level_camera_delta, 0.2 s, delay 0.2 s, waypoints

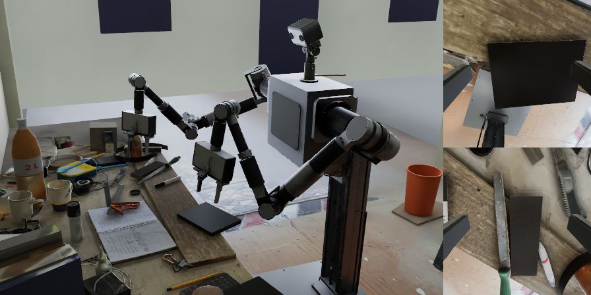R -357 702 1891, -6 99 -8, -85 -1 53, 82. L -47 691 1437, -16 99 1, -68 -12 73, 82. Base. Camera 849, 0 34 94, 100 0 0

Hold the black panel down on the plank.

R498518501500501500490 L497521505499500500434 B500500500
